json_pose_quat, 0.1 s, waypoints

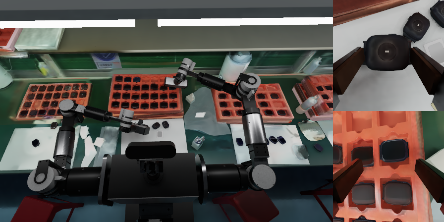R 654 -112 184, 46 10 -88, -6 -99 -14, 62. L 397 92 67, 42 -26 -87, -35 -93 11, 52. Camera -146 -42 1271, 49 -2 -87, -3 -100 1
{"right": {"position": [0.654, -0.112, 0.184], "rotation": [0.061, -0.969, 0.047, -0.233], "gripper": 0.062}, "left": {"position": [0.397, 0.092, 0.067], "rotation": [0.095, 0.953, -0.159, 0.238], "gripper": 0.052}}

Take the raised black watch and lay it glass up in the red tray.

{"right": {"position": [0.587, -0.110, 0.228], "rotation": [0.245, -0.946, 0.189, -0.101], "gripper": 0.060}, "left": {"position": [0.404, 0.069, 0.150], "rotation": [0.226, 0.963, 0.051, 0.138], "gripper": 0.041}}
